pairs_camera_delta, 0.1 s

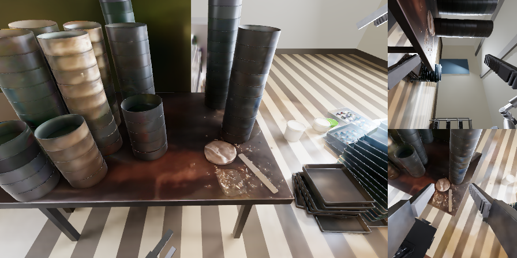R 340 -204 346, -30 19 94, 90 -27 34, 51. L -57 273 434, 55 -53 65, 0 -78 -63, 92. Base. Head -4 39. Camera 633, 1 -78 -63

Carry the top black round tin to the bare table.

R: position x=+0 y=+0 z=+0 rotation rx=+0.0 ry=+0.0 rz=+0.0 grip=-1 | L: position x=+0 y=+0 z=+0 rotation rx=-0.1 ry=+0.0 rz=-0.1 | base forward=+9 left=+3 turn_left=+0.0 | head pan=+0.1 tilt=-0.2
